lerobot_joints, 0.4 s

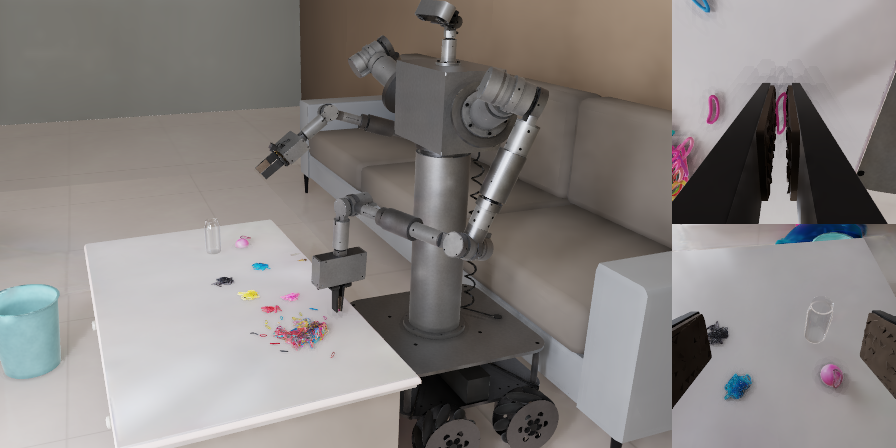R joints 61 -106 -68 -134 32 54 -9, 377 -437 292, 80 1 -60, -2 -100 -4, 78. L joints 61 111 -41 -80 -18 87 9, 304 70 26, 3 -5 -100, -98 -18 -2, 5. Camera 895 1678 897, -32 -88 -34, -94 34 0
{"right_j1.pos": 61.3, "right_j2.pos": -106.1, "right_j3.pos": -67.7, "right_j4.pos": -133.7, "right_j5.pos": 31.7, "right_j6.pos": 54.0, "right_j7.pos": -9.1, "right_grip.pos": 100, "left_j1.pos": 61.0, "left_j2.pos": 111.1, "left_j3.pos": -40.7, "left_j4.pos": -79.6, "left_j5.pos": -18.5, "left_j6.pos": 87.2, "left_j7.pos": 9.4, "left_grip.pos": 6}

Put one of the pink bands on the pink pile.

{"right_j1.pos": 61.3, "right_j2.pos": -106.1, "right_j3.pos": -67.7, "right_j4.pos": -133.7, "right_j5.pos": 31.7, "right_j6.pos": 54.0, "right_j7.pos": -9.1, "right_grip.pos": 100, "left_j1.pos": 42.2, "left_j2.pos": 119.2, "left_j3.pos": -41.7, "left_j4.pos": -57.7, "left_j5.pos": -26.2, "left_j6.pos": 74.0, "left_j7.pos": 28.0, "left_grip.pos": 1}
